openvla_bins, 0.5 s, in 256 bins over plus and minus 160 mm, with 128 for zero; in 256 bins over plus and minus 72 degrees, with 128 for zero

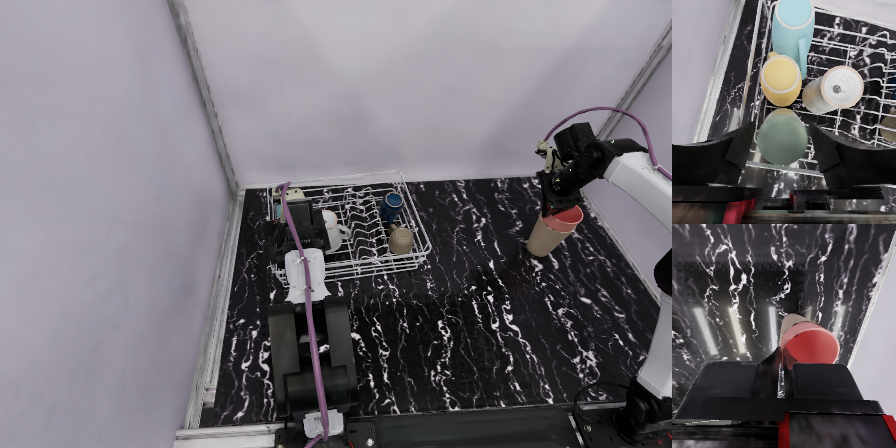R 538 -33 910, 7 27 96, 99 -10 -5, 5. L -97 51 879, -22 -16 96, 95 -26 18, 88. Camera 836, 0 -64 -77

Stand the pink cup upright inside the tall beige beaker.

128 128 128 128 128 128 134 128 129 128 128 127 128 104
